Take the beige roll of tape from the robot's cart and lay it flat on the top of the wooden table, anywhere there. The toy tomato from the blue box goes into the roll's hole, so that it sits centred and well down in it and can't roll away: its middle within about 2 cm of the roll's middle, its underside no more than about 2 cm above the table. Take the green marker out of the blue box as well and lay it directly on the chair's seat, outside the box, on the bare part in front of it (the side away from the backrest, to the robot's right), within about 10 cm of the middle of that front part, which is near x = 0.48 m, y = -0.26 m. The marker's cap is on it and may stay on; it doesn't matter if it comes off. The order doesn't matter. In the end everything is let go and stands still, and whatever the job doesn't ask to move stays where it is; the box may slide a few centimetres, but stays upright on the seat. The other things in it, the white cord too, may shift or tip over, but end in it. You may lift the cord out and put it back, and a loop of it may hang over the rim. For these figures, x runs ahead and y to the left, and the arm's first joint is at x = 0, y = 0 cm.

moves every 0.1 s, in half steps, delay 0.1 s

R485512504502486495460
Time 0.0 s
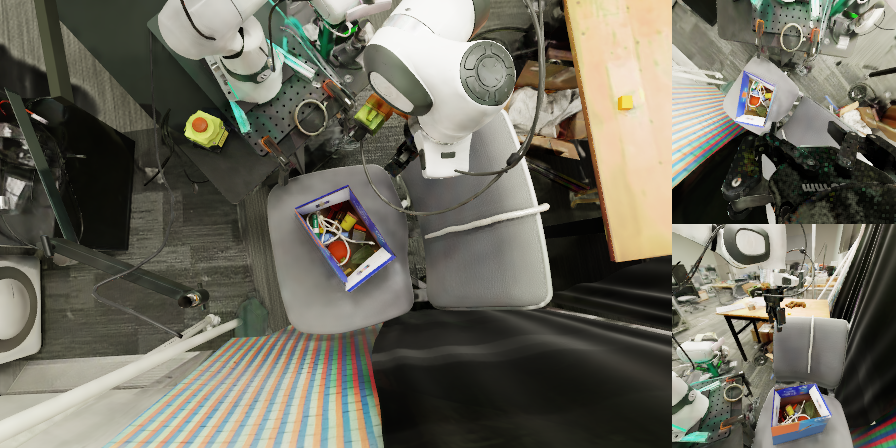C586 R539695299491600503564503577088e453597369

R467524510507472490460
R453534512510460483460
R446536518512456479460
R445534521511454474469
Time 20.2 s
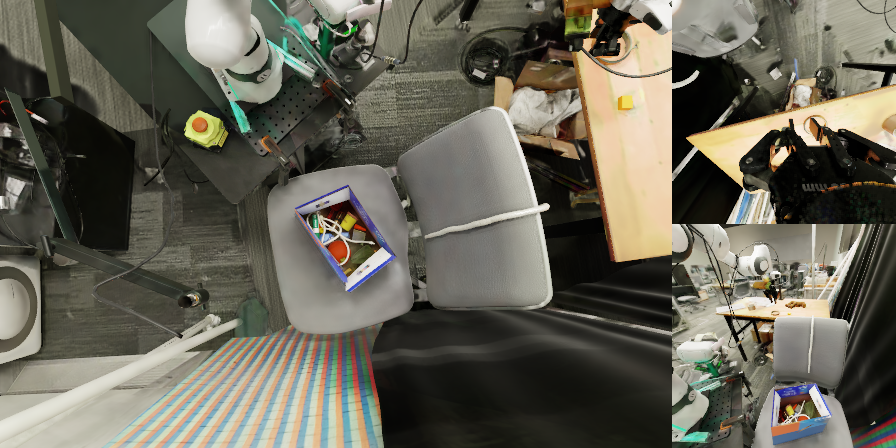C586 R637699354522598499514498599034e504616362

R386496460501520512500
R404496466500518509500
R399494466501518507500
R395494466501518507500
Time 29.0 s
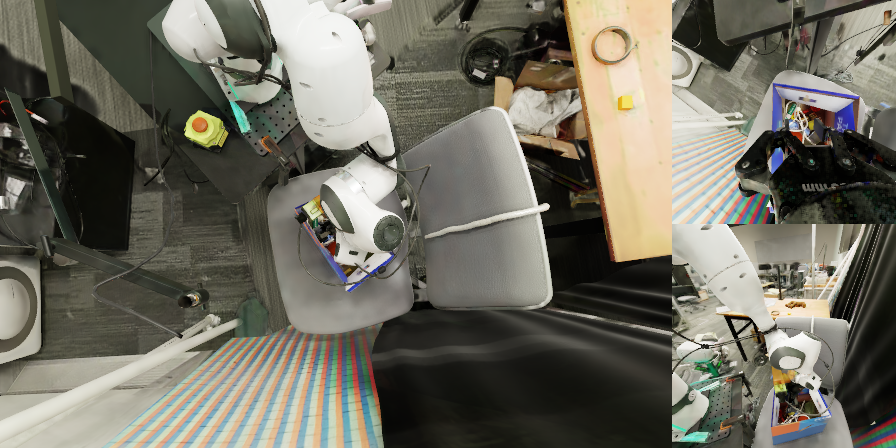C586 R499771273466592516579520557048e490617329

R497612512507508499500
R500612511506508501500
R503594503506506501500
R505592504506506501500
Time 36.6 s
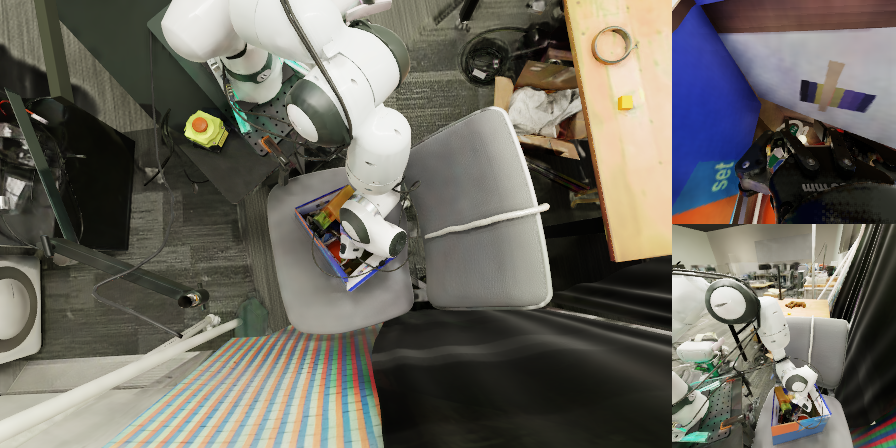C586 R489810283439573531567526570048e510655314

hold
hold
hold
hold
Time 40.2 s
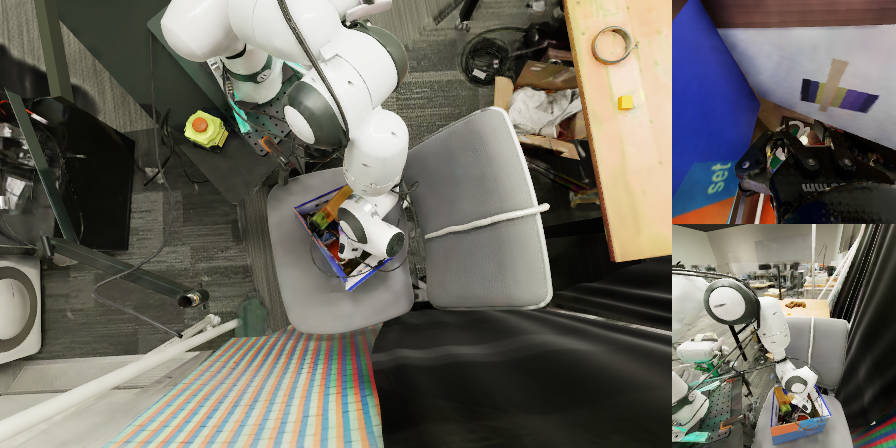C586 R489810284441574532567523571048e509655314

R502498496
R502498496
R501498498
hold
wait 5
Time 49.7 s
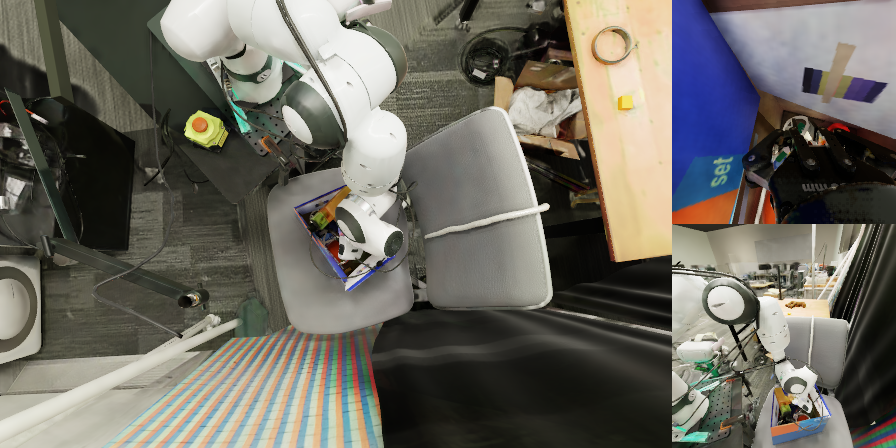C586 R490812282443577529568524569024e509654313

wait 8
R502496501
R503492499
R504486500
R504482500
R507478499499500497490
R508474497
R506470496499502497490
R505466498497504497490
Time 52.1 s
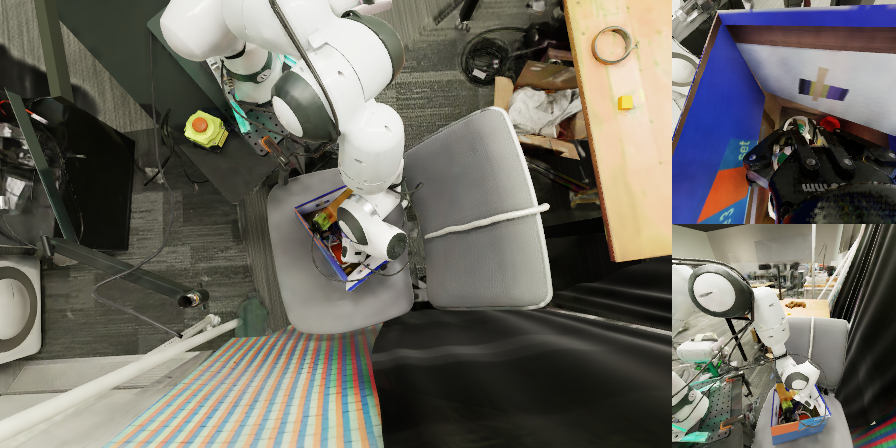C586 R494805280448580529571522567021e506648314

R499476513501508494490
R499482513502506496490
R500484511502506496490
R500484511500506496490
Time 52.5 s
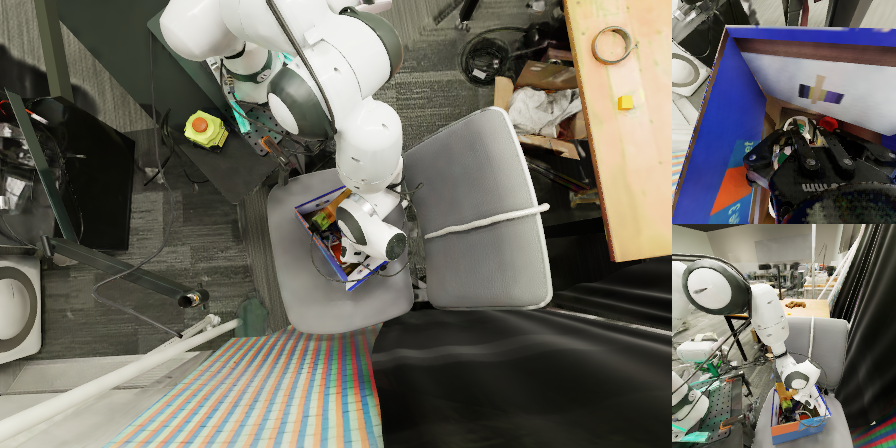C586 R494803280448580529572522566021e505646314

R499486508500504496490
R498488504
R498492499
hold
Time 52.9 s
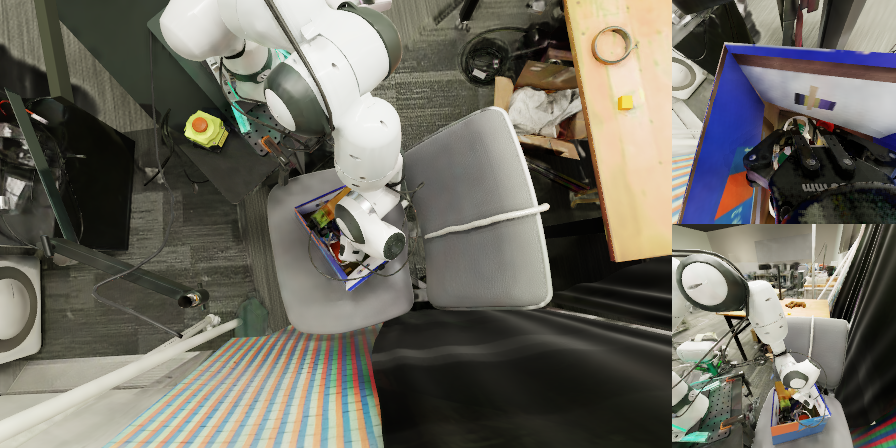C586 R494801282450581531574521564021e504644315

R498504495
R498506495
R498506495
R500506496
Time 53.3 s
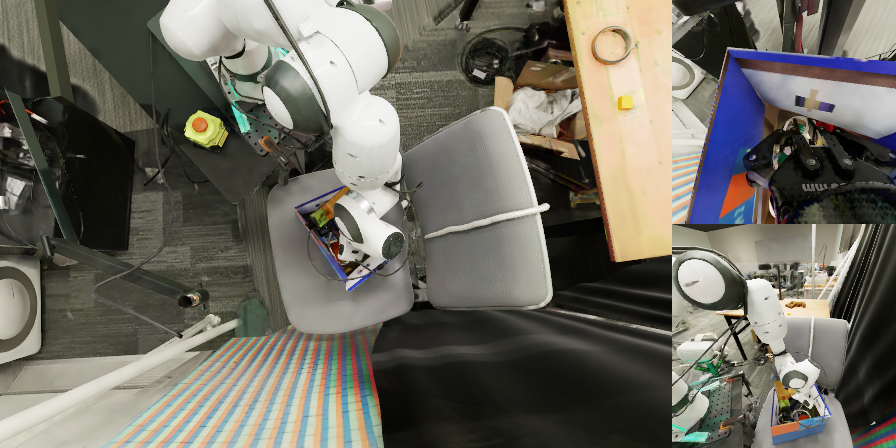C586 R494801282451582531574520564021e504643315

R500506496
R501504498
R501504498
R501504498
R501504498
R503496499507504503490
R503488497513506506490
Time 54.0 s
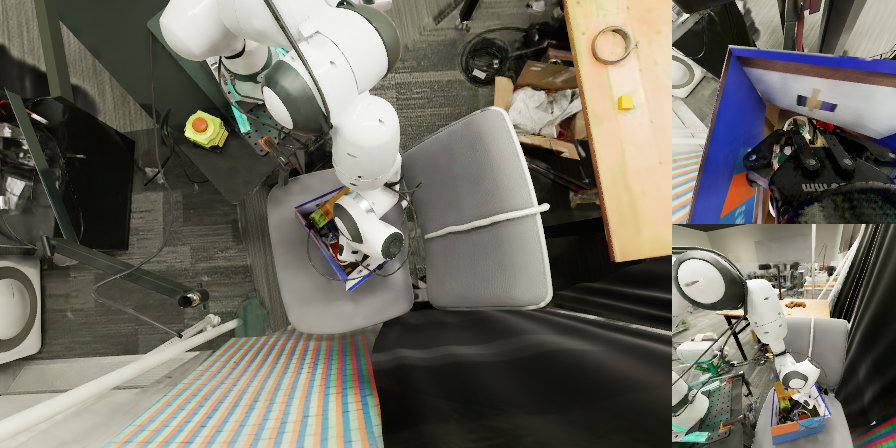C586 R494801281451582531574520564021e504643315

R509476495515508500490
R514468493518508495490
R517464492513510490490
R521460492510514487490
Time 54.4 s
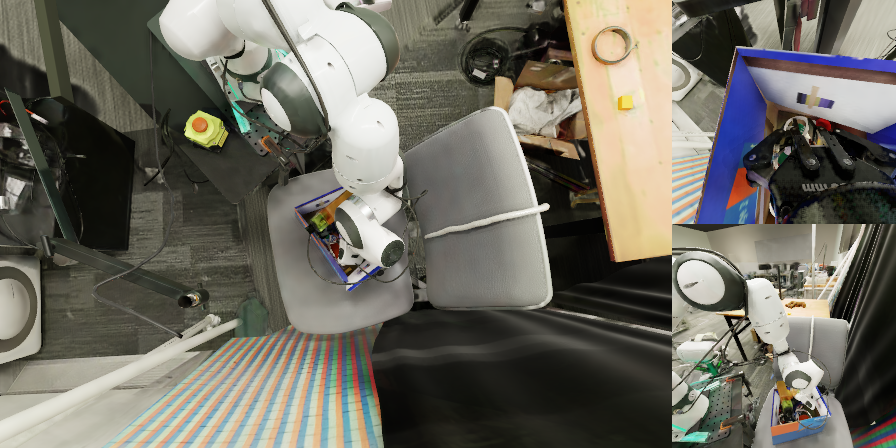C586 R495799280453581536576516563021e503643314

R524452495515514491490
R525446498520514494490
R524444500526514501490
R526448501531514505490
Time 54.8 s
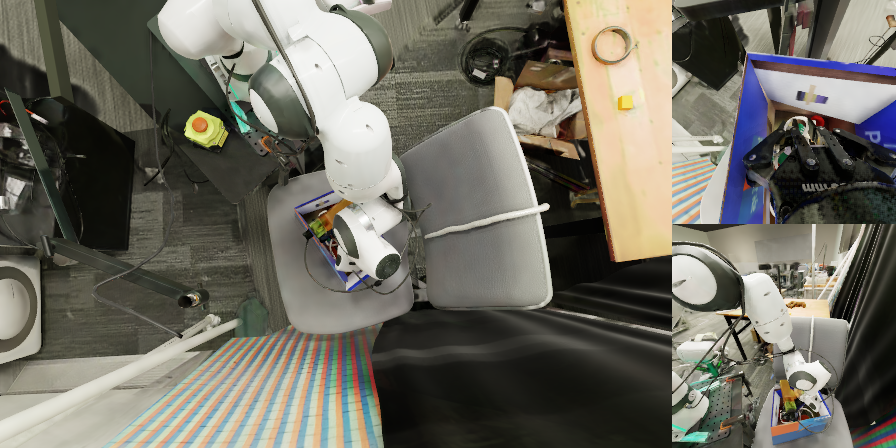C586 R497795279458581541579510560021e500641312

R525452502534514508490
R523458502535514509490
R517476501525510507490
R512490499517506505490
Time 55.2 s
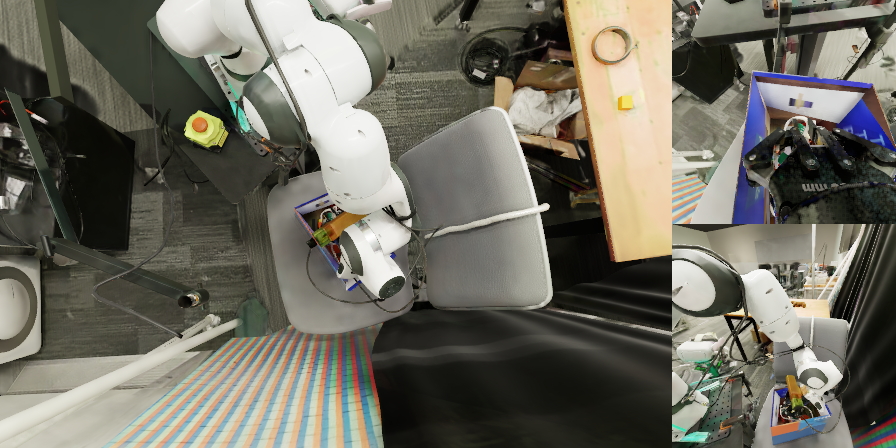C586 R500787279459572556583504556021e498643309

R506498501511504505490
R505496502507504503490
R505494502505502502490
R505492502505502502490
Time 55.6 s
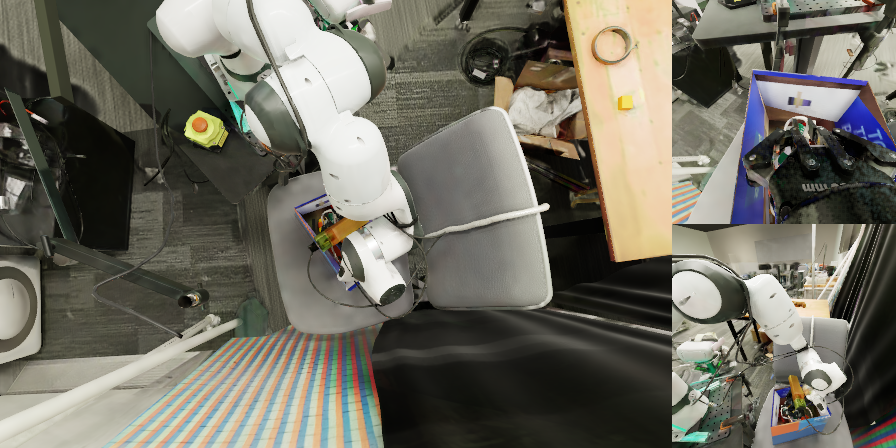C586 R501787279459570559584503555021e498646308

R504492500
R501496498
hold
hold
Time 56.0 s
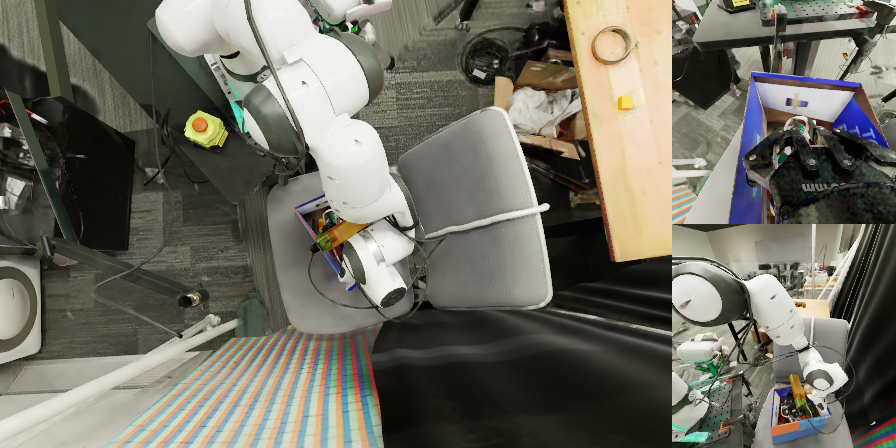C586 R501786279460568561584501554021e497646307

hold
hold
R496498500
R496498498
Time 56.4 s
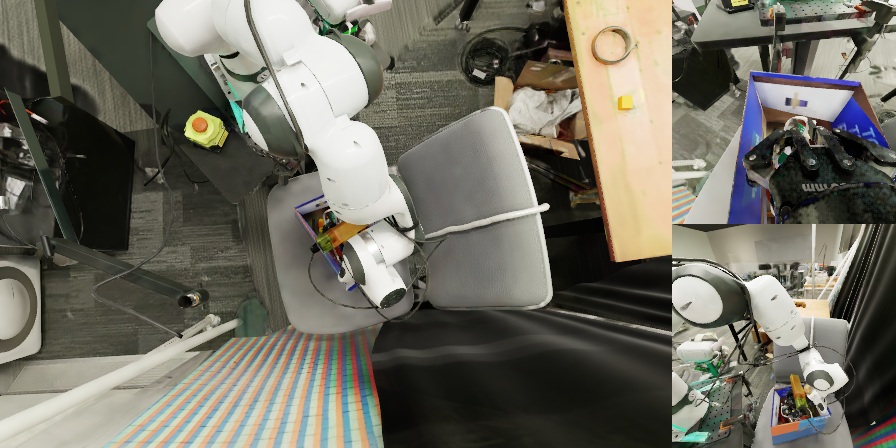C586 R502786280460568561584501554021e497647307

R496498498
hold
hold
hold
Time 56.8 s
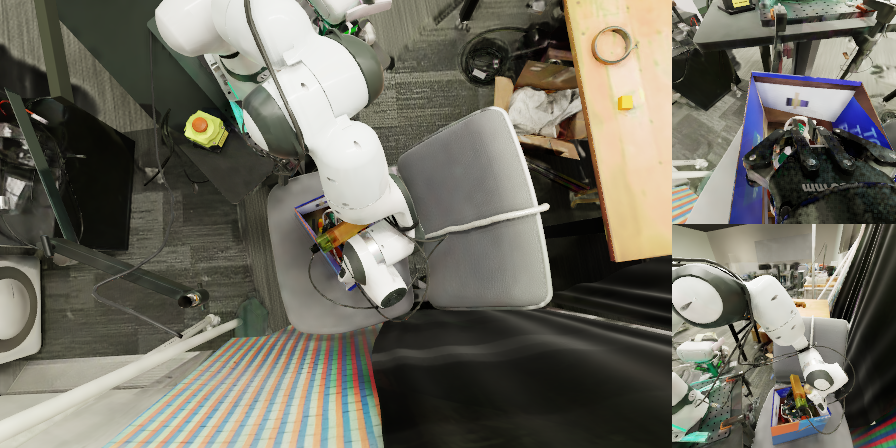C586 R501786279459568561584502554021e497647307

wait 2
R502488505506506501490
R507478510513512501490
R509472510520516500490
R513470510523522497490
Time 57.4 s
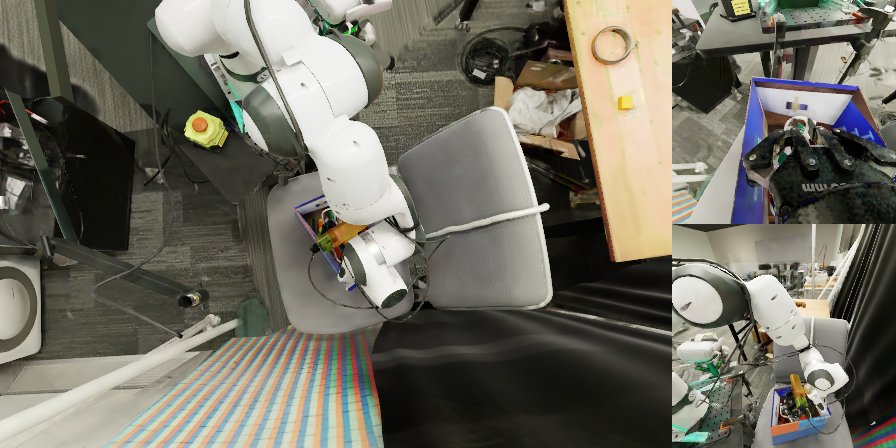C586 R501784280458565563585502553021e497647306

R517474510524526495490
R517476510525526493490
R517478510524526491490
R517478510525526489490
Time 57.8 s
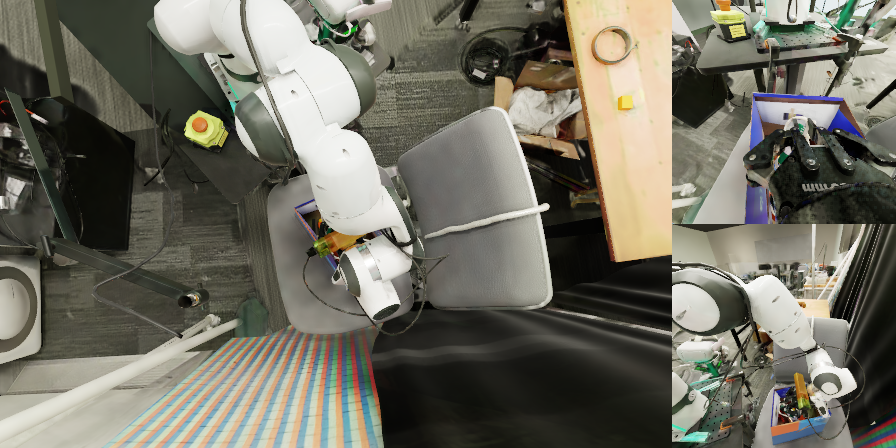C586 R501778282464557574589498545021e494648303

R517476512525526487490
R517474512524526486490
R516472509524524486490
R516470509524524486490
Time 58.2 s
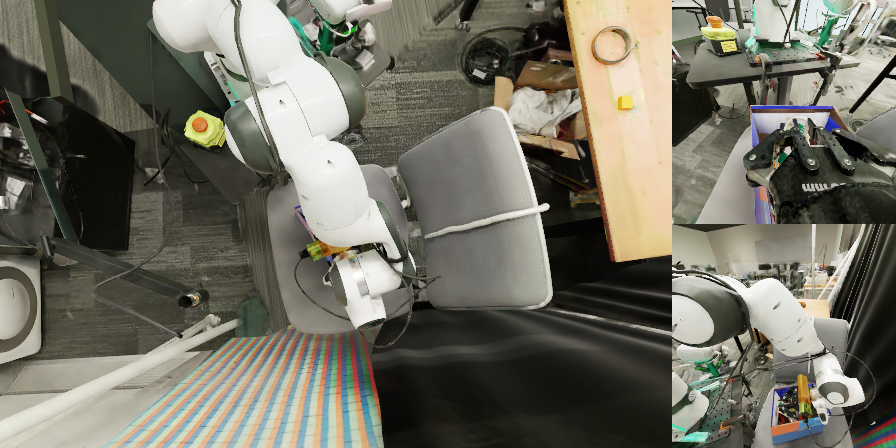C586 R501774283472550582593493536021e490650301

R516470509523524488490
R516470509523524488490
R515470511524522491490
R515468511525522493490
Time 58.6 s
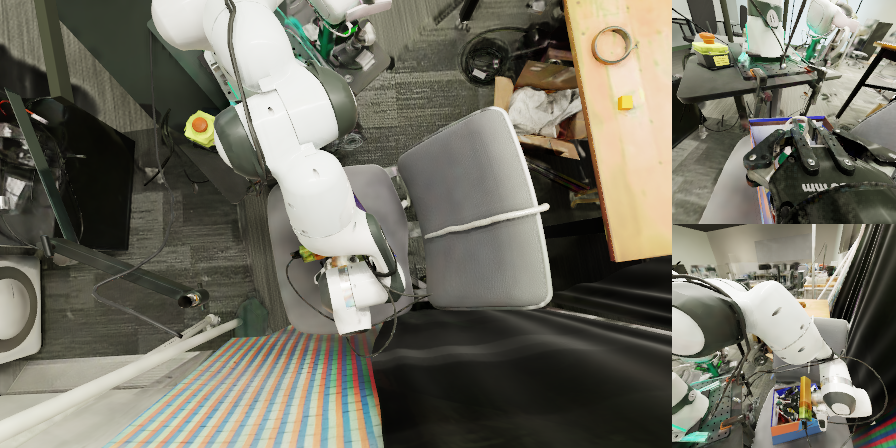C586 R500767285483541590596488524021e486651298

R515464511524520495490
R515462511523518497490
R515452511513516495490
R515442511505512494490
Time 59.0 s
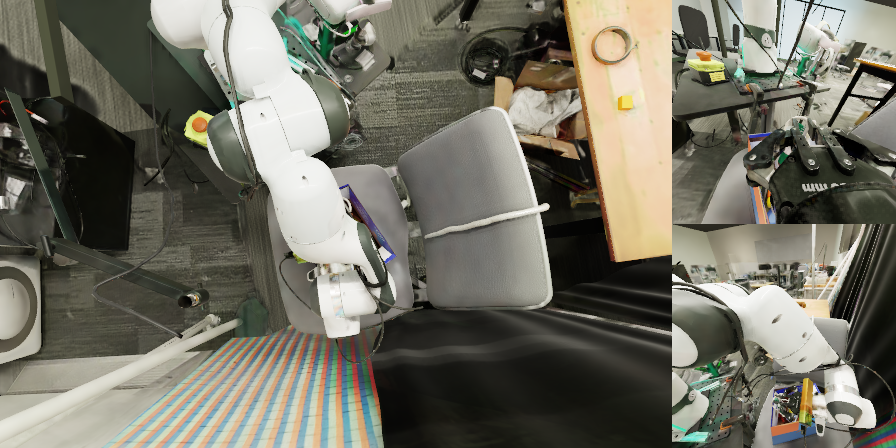C586 R499761287488530595598486516021e483652296

R514432508490508487490
R513420510479502484490
R509416510466496483490
R503420512457492483490
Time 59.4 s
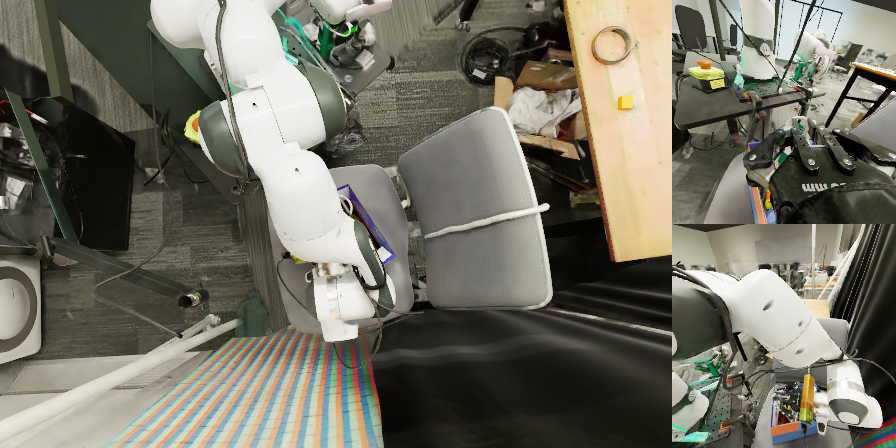C586 R500755287490531595598484515021e482648297

R495428515452486490490
R488436517450484495490
R485444515448484503490
R480450511446486509490
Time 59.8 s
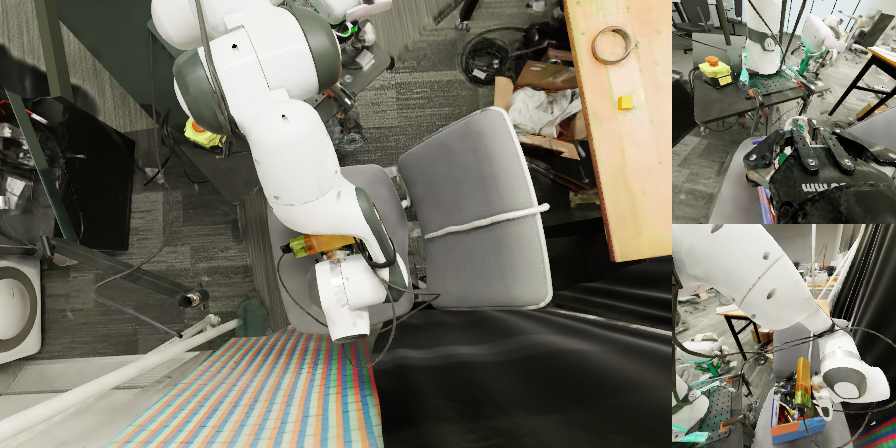C586 R501742285485552584596486526021e480628310

R479452508446488513490
R478454505445490515490
R483468508458494510490
R488484512475498502490
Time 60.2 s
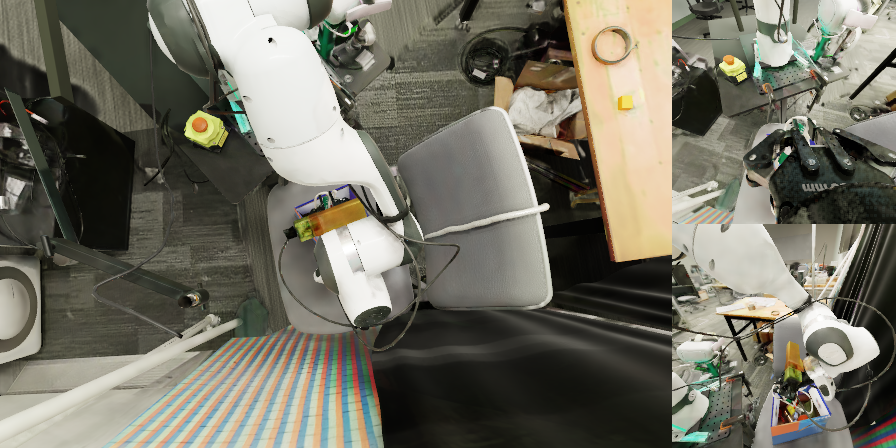C586 R499734283474569567594502535021e477615323

R490500513486500498490
R490510507493502497490
R492514503495502498490
R495512502495502498490
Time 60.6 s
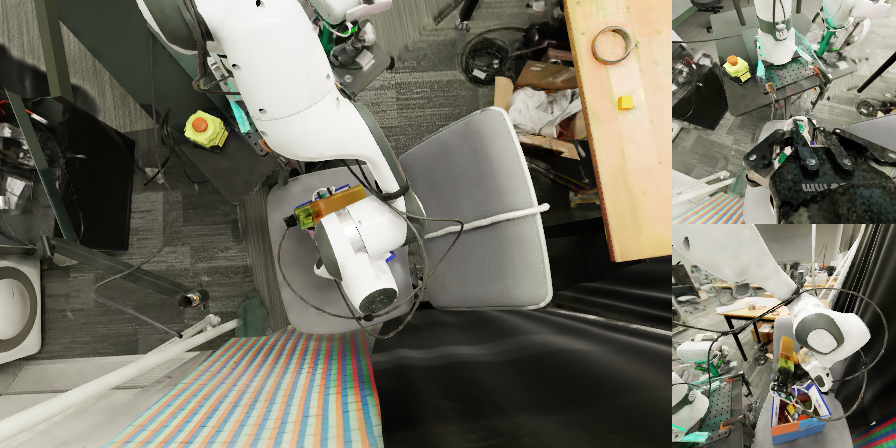C586 R498732284472573562593506535021e475611329

R498506504
R501500503
R503496503
R504496502
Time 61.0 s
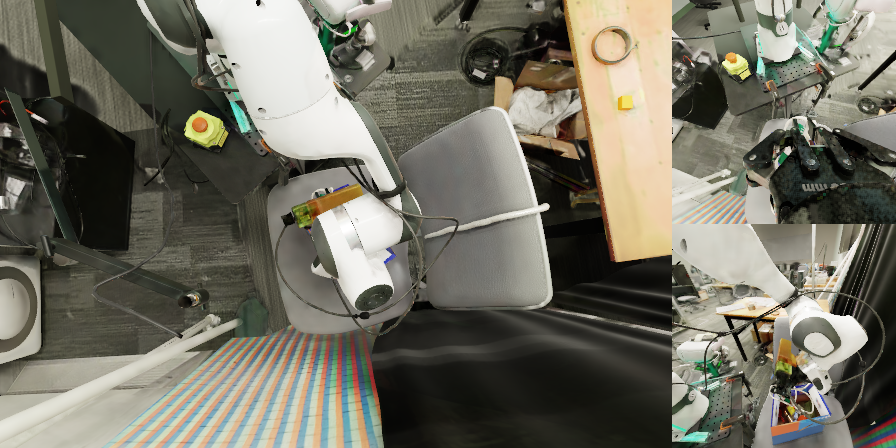C586 R497734285472574561594506535021e475610329

R504498502
hold
hold
hold
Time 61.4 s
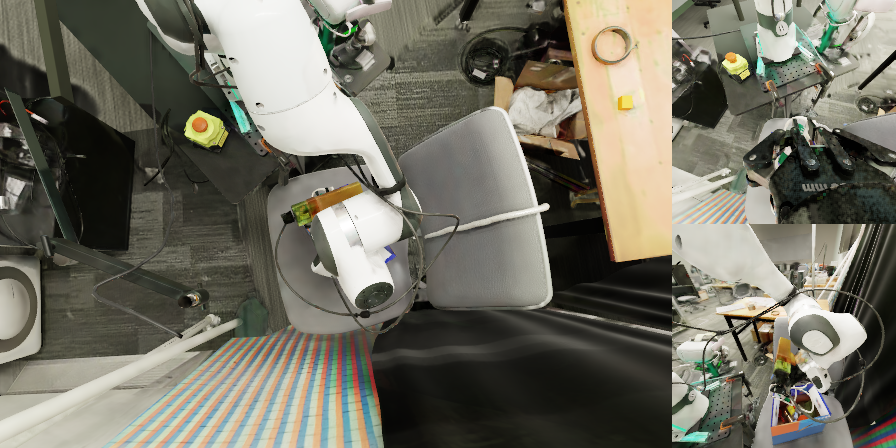C586 R497733285473575560594506535021e474609330

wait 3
R485506474496496500490
R471512448489492500490
R455514425486486502490
R457512435488486501490
R453512429488484503490
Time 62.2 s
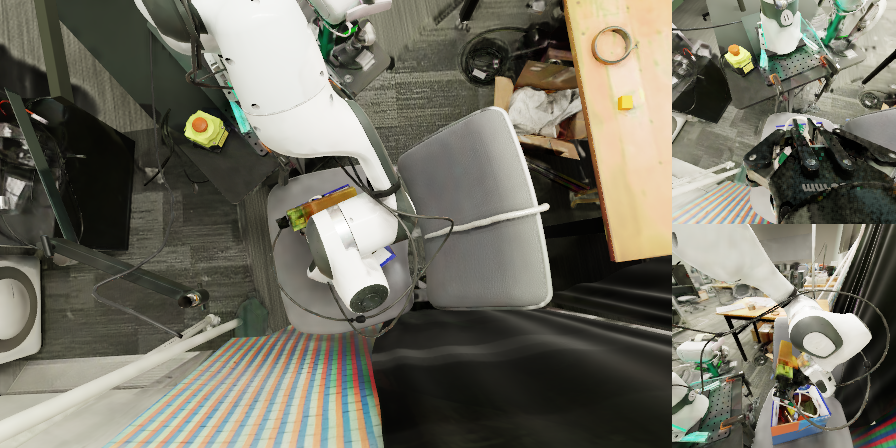C586 R494734279472578556593507536020e474610330

R450516421488482503490
R444518409485480504490
R455516425489484504490
R455524423490482502490
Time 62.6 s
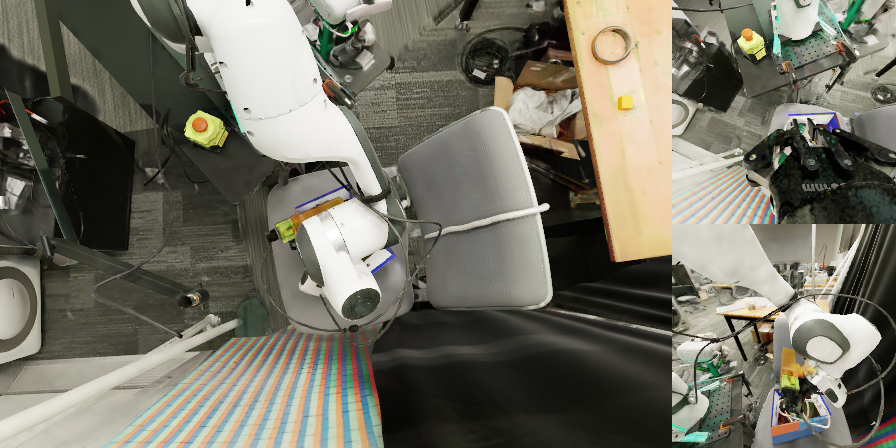C586 R488736270469582548591511540020e473610329

R455532419490480502490
R450540410490478502490
R460534428495482502490
R462544428496482498490
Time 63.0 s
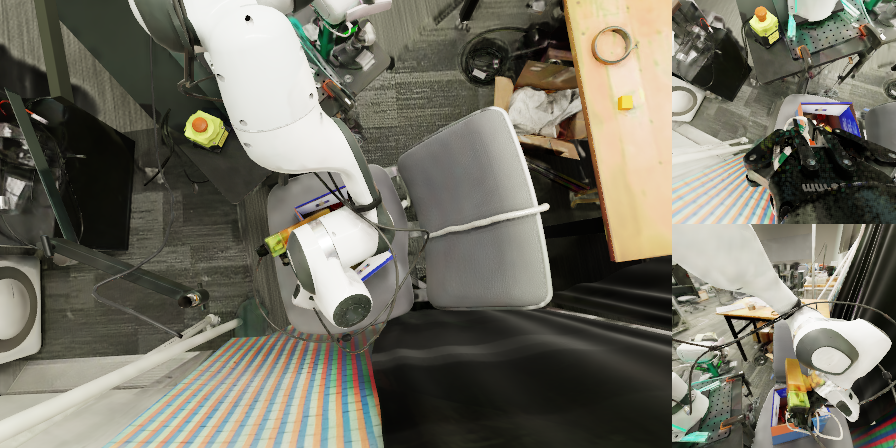C586 R482740261467585540588513545020e474612326

R464554427497480497490
R461564419497478497490
R466552434499482497490
R469560438500482496490
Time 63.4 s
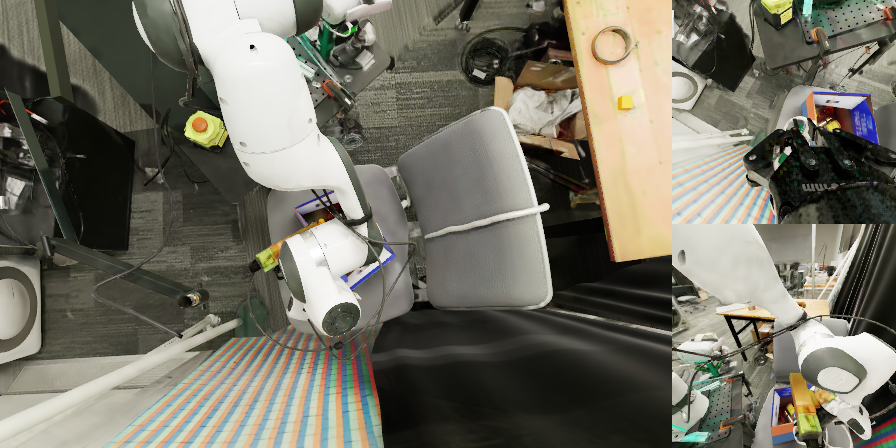C586 R478747253468588536586512550020e475615321

R471568437501480494490
R473578433501478492490
R478564446502482495490
R484572453503484493490
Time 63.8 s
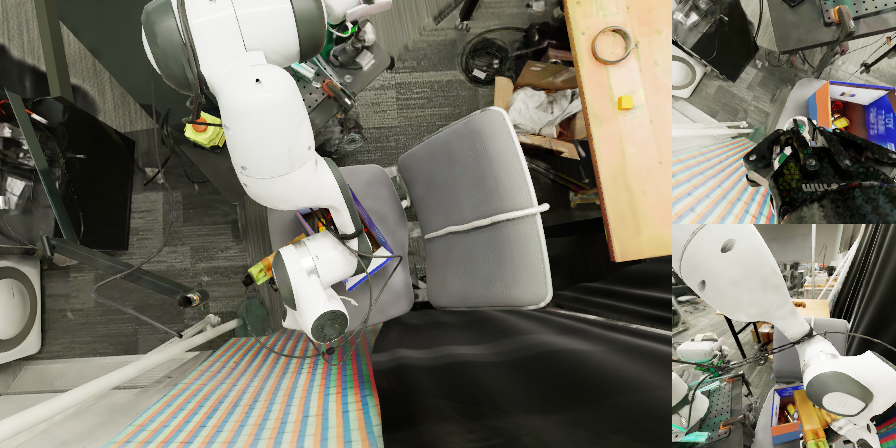C586 R474756246468589532583509555020e475620315

R490582458504484491490
R495594458503484488490
R499576467504488491490
R503584473505490489490
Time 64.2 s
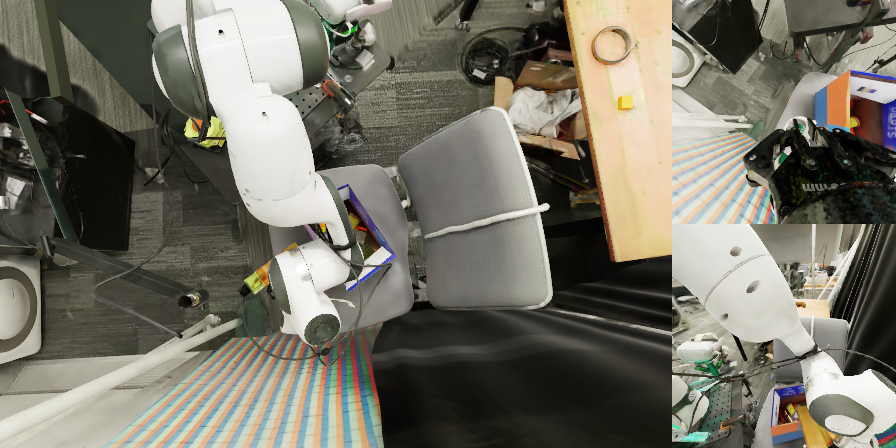C586 R472764242469590530580508560020e476625310

R509590480506492487490
R513600482506492485490
R511582485506494487490
R510586487506494487490
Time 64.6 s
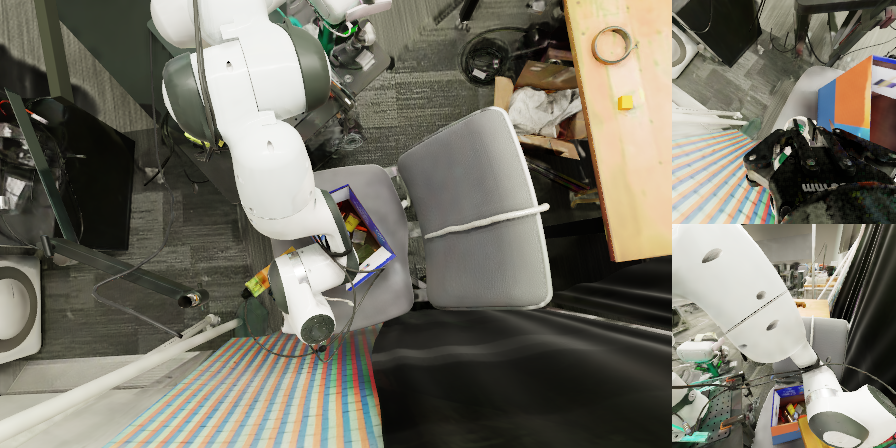C586 R471777240472591530578504563020e476633304

R512592488506494487490
R514596489505492485490
R512584488506494487490
R511578490506494487490
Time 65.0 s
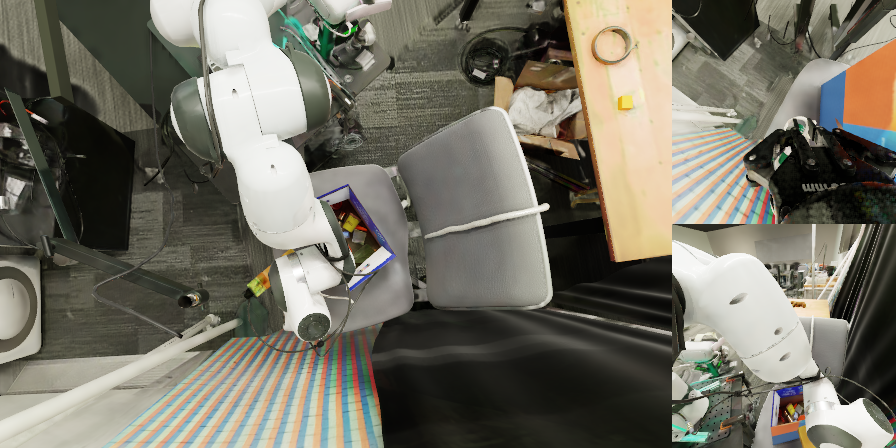C586 R472788240474592530577500564020e476639300

R512570488505494489490
R514562489503494488490
R513556490503496488490
R514550493505496489490
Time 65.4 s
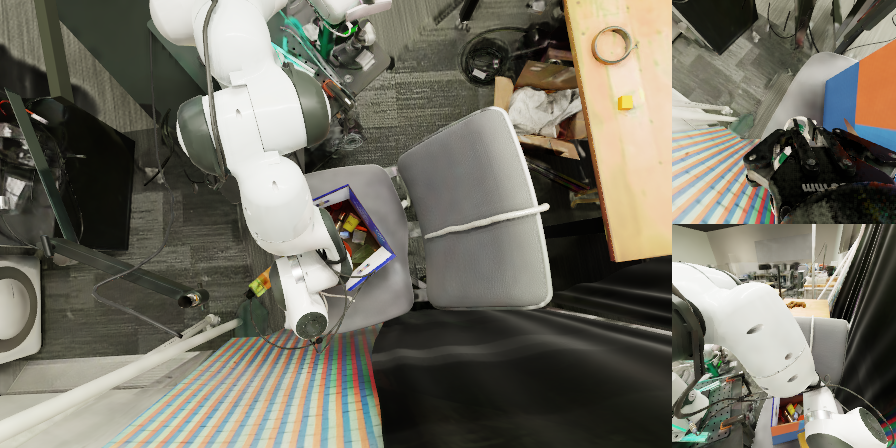C586 R472797240476592531576498565020e476646296

R512542492504496491490
R512538492504496491490
R512536492504496491490
R514536493504498491490
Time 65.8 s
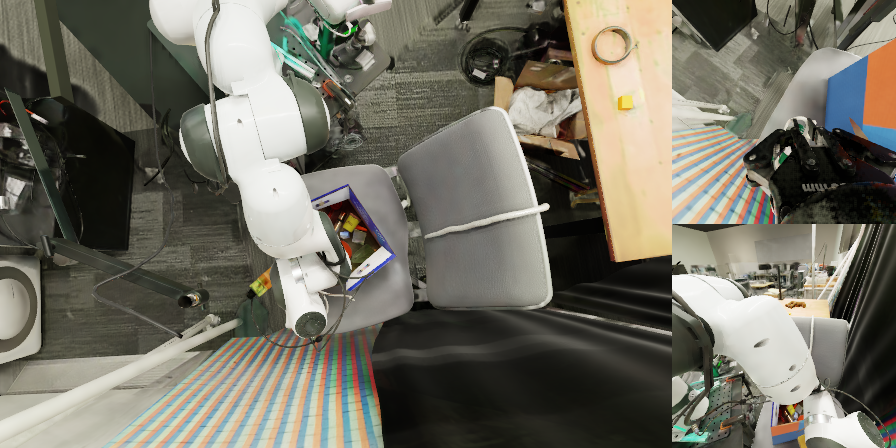C586 R472801240477592531575497566020e476649295

R511536494504498491490
R511532494504498491490
R511526494504496491490
R511520494501496492490
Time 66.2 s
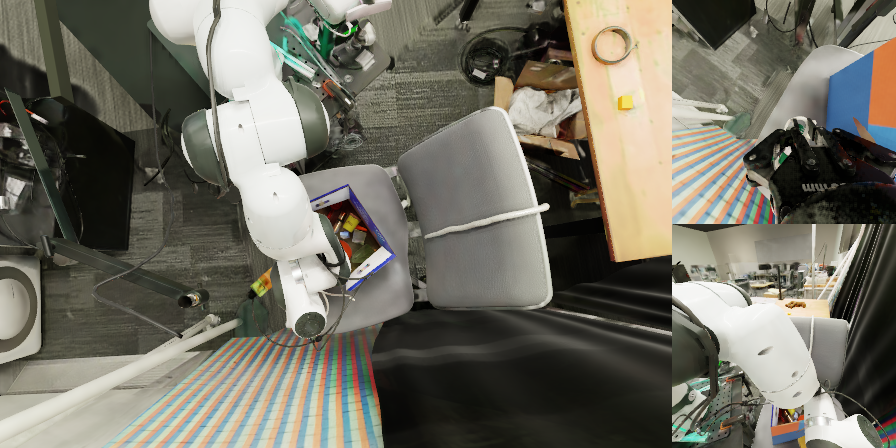C586 R472804239478592532575496566020e475651294

R511516494501498492490
R512514497503498493490
R512514499503498493490
R507514499503498493490
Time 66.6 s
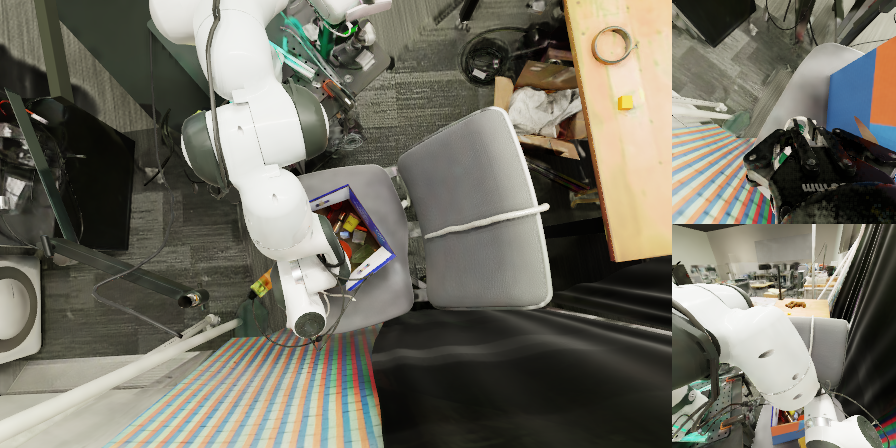C586 R473805239479593531575495566020e475652293

R503510499
R501506498
hold
hold
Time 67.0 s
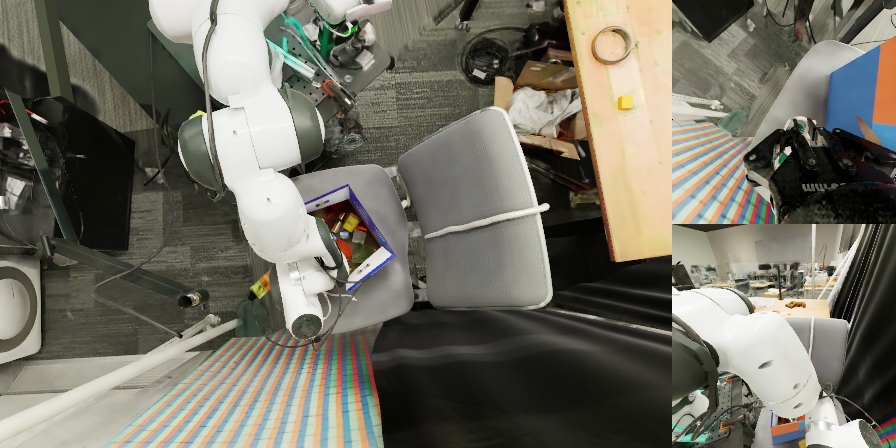C586 R473806239481593532574492566020e473653292

R503496503
R501496503
R498496504
R498496504
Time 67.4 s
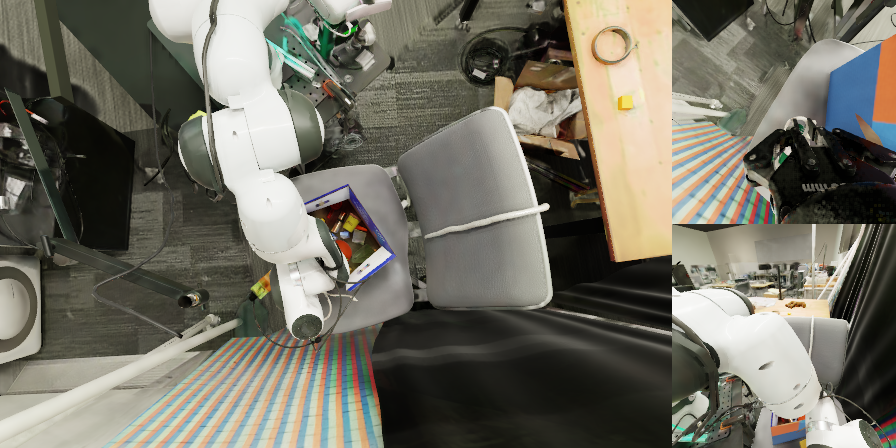C586 R474806238482593532574492567020e473653292

R498496504
R498496504
R498496504
R500520504501500498490
R503544503501502494490
R505564502500502491490
R505574498498502490490
R506572492496502489490
R506564487496500489490
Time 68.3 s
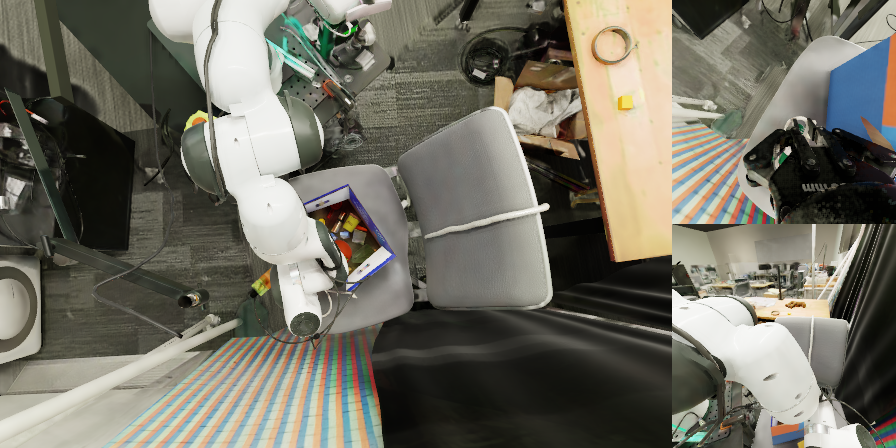C586 R474813241484593534575489566020e473658291

R506552485493500490490
R507538484494500493490
R506532485494500493490
R506528485494500493490
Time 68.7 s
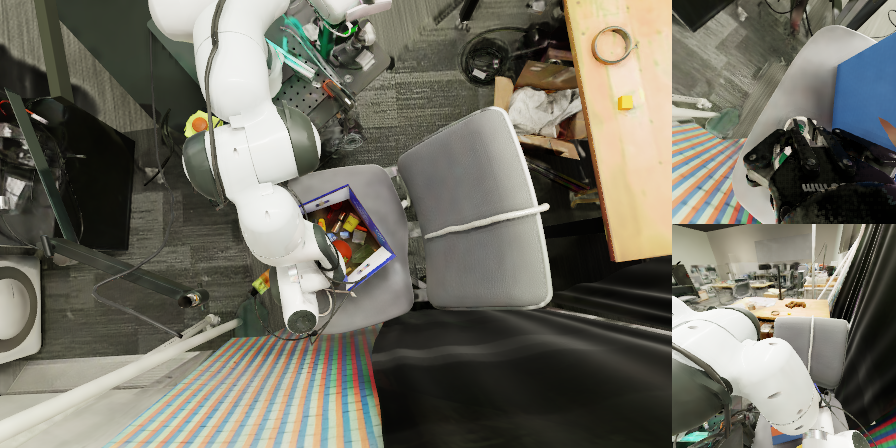C586 R474819241487593534574487565020e471663289

R506528487494500493490
R505530489494500493490
R505532489496502494490
R505532489496502494490
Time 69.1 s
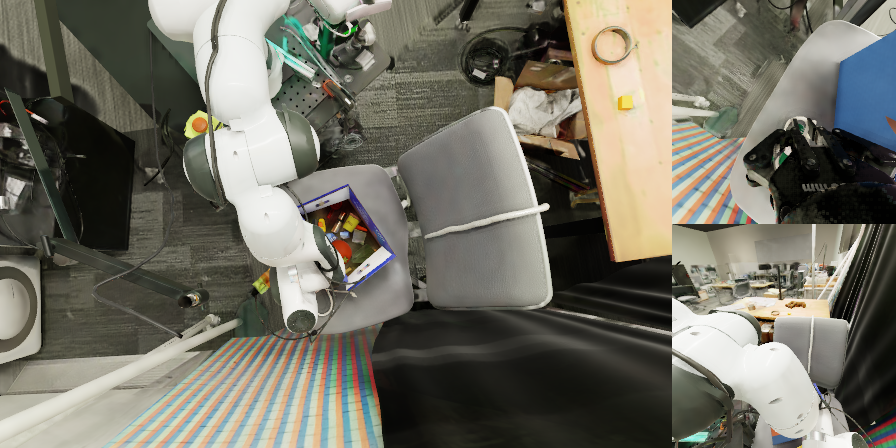C586 R475821241488593534574486565020e471665289

R505528489496500494490
R503522488495500496490
R503516488495500496490
R503512488495500496490
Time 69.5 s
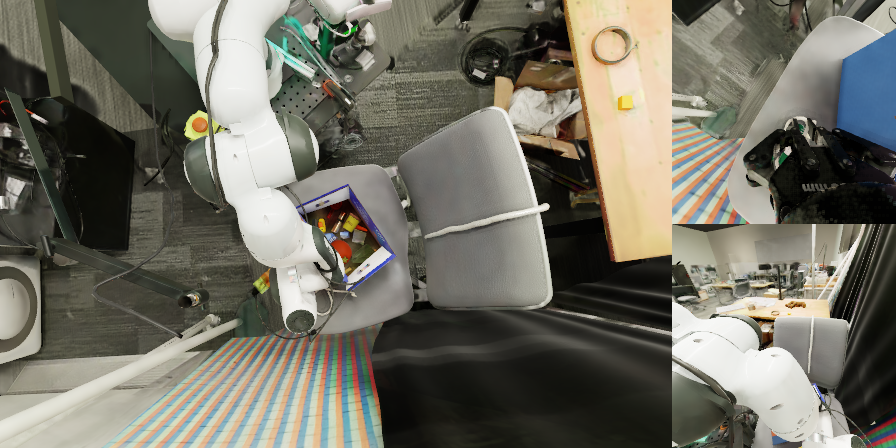C586 R475823241489593534574485565020e471667288

R505512489495500496490
R504512491495500496490
R501512492
R500508496
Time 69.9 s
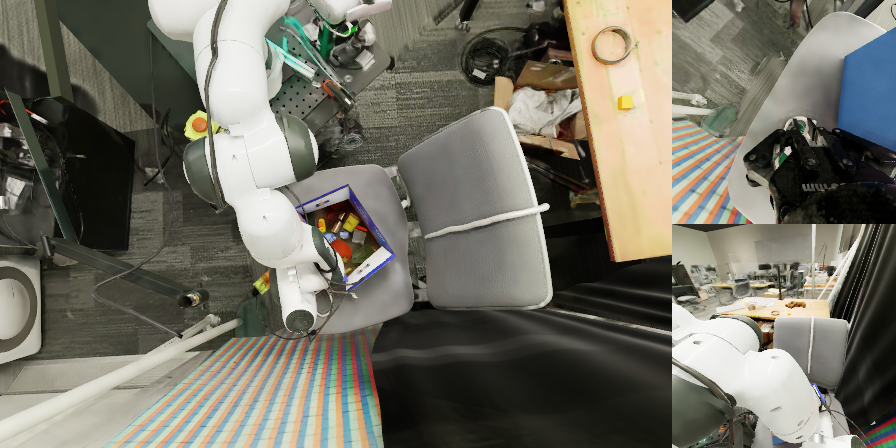C586 R475824240490594533574485565020e470667288

R499504497
hold
hold
hold
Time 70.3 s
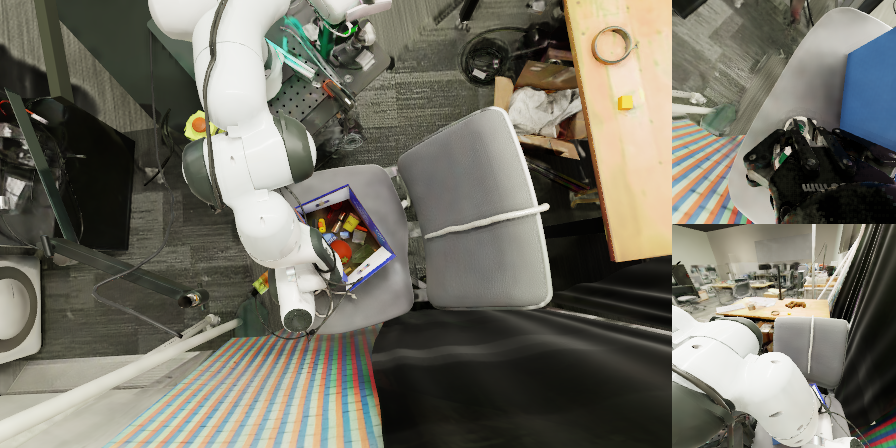C586 R475825239491594532574485565020e469668288

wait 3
R500500500499500502514
R500500500499500502513
R500500500499500502513
R499500502499500502506
